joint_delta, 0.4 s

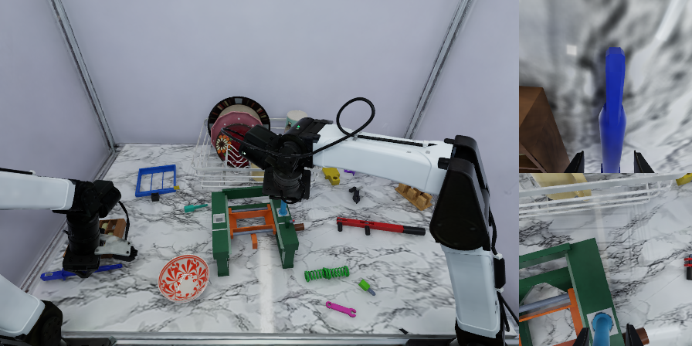R joints 56 120 111 -67 27 61, 316 -63 167, 51 -7 -86, -14 -99 0, 26. L joints -8 87 40 -49 -17 69, 197 424 24, -5 30 -95, -98 -22 -2, 38. Camera -186 11 652, 77 -1 -64, 0 -100 2

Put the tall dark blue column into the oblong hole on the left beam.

R500502500501497501501 L504509491512492508501
